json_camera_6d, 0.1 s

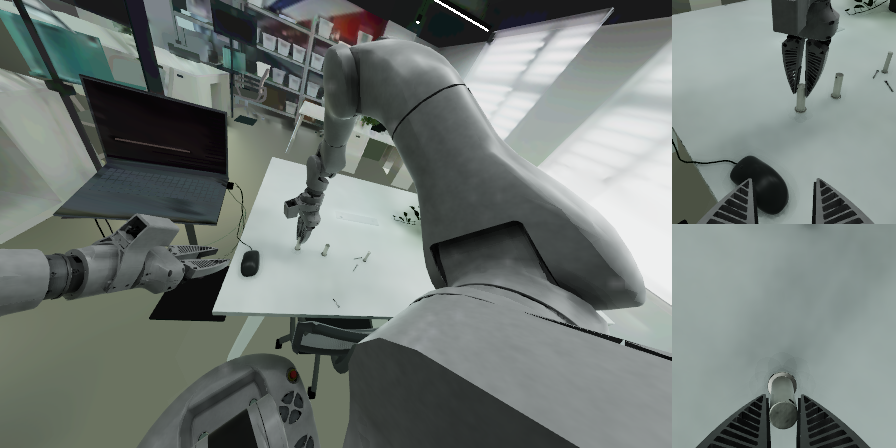R -149 64 797, -31 73 61, -51 -67 54, 20. L -306 86 488, 24 8 97, 81 54 -24, 41. Base. Head -38 45. Camera 659, 31 -73 -61
{"right": {"position": [-0.149, 0.064, 0.797], "rotation": [-0.804, 0.144, -0.577, -0.510, -0.666, 0.544], "gripper": 0.020}, "left": {"position": [-0.306, 0.086, 0.488], "rotation": [0.539, -0.840, -0.064, 0.808, 0.537, -0.241], "gripper": 0.041}, "base": [0.000, 0.000, 0.000], "head": [-0.661, 0.787]}

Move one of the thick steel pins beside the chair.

{"right": {"position": [-0.148, 0.064, 0.796], "rotation": [-0.798, 0.153, -0.583, -0.521, -0.663, 0.538], "gripper": 0.000}, "left": {"position": [-0.306, 0.086, 0.488], "rotation": [0.539, -0.840, -0.063, 0.808, 0.537, -0.240], "gripper": 0.042}, "base": [0.000, 0.000, 0.000], "head": [-0.661, 0.787]}
